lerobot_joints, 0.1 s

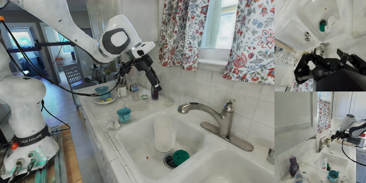R joints 46 -13 -67 -135 -42 155 47, 556 -225 297, 40 -29 -87, 58 81 0, 88. Camera 171 -684 532, 46 80 -39, 85 -52 -8
{"j1.pos": 46.0, "j2.pos": -12.7, "j3.pos": -67.4, "j4.pos": -134.7, "j5.pos": -42.0, "j6.pos": 154.8, "j7.pos": 46.5, "grip.pos": 100}

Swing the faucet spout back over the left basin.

{"j1.pos": 45.9, "j2.pos": -12.6, "j3.pos": -67.2, "j4.pos": -134.7, "j5.pos": -42.2, "j6.pos": 154.8, "j7.pos": 47.0, "grip.pos": 100}
